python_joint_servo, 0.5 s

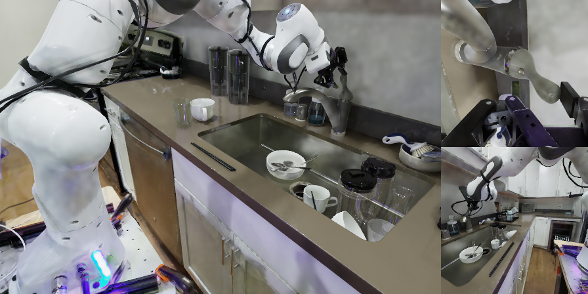R joints 19 39 -22 -88 19 175 89, 877 -20 226, 76 -11 -64, 63 -10 77, 49. Camera -17 -506 467, 53 70 -48, 79 -61 -1
arm.servo_j([0.327, 0.687, -0.391, -1.540, 0.336, 3.057, 1.551])
arm.gripper.move(0.049)

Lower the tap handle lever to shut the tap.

arm.servo_j([0.312, 0.676, -0.367, -1.575, 0.346, 3.046, 1.518])
arm.gripper.move(0.048)
